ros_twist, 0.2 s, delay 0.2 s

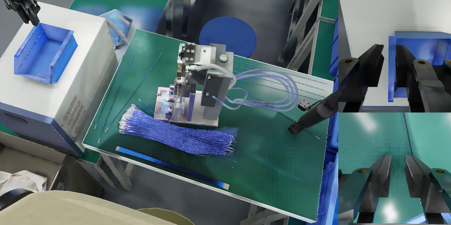R 553 -311 27, 7 10 -99, 82 -58 0, 18. L 561 579 199, 0 0 -100, 1 -100 0, 16. Camera 69 -40 938, 40 13 -91, 32 -95 0

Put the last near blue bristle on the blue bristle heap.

right_twist: {linear: {x: 0.016, y: -0.020, z: 0.010}, angular: {x: -0.19, y: 0.08, z: 0.37}}
right_gripper: {position: 0.018}
left_twist: {linear: {x: 0.000, y: 0.000, z: 0.000}, angular: {x: 0.00, y: 0.00, z: 0.00}}
left_gripper: {position: 0.018}
